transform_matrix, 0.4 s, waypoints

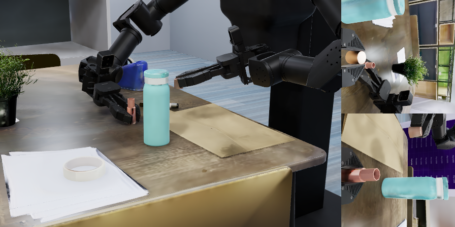R 403 -65 22, -16 94 -31, 99 17 0, 25. L 278 10 134, 89 -37 -28, -38 -92 0, 26. Camera 1021 1168 462, -50 -82 -30, -85 52 0
right matrix: -0.050 0.985 -0.163 0.403 0.305 0.171 0.937 -0.065 0.951 -0.002 -0.309 0.022; gripper: 0.025
left matrix: 0.258 -0.384 0.887 0.278 -0.106 -0.923 -0.369 0.010 0.960 0.001 -0.278 0.134; gripper: 0.026

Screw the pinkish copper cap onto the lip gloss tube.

right matrix: 0.012 0.999 0.037 0.365 0.314 -0.038 0.949 -0.038 0.949 0.000 -0.314 0.037; gripper: 0.020
left matrix: 0.258 -0.383 0.887 0.278 -0.107 -0.924 -0.368 0.010 0.960 0.000 -0.280 0.134; gripper: 0.000
